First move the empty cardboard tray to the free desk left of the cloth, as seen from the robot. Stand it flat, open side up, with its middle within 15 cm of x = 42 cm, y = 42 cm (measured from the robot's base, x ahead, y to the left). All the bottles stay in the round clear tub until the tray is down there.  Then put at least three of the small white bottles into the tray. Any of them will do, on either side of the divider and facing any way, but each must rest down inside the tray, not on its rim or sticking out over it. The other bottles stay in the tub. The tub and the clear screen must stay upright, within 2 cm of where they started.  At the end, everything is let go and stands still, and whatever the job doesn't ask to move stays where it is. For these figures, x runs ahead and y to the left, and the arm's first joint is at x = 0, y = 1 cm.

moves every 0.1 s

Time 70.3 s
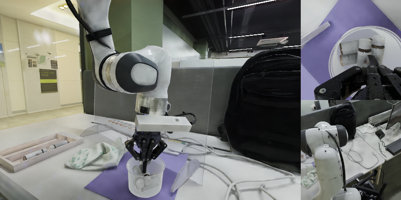C508 R495570349490599496405490471000e449415301

R504503500
R504503501
R506502502
R509502503
R512503504
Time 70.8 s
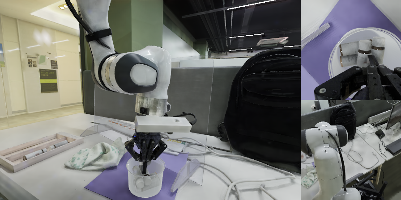C508 R495571349491600496405490471000e449415301

R514503505
R517503507
R518503508
R519504508
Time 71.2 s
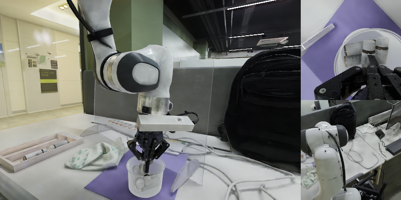C508 R497570350492600497405491472000e450415301

R519506508
R516507506
R512507505
R510503504
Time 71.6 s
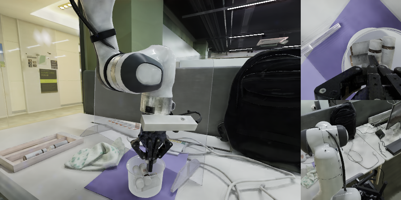C508 R500570350493600498404492472000e450416301

R508498504
R508498503
R507499502
R506499502
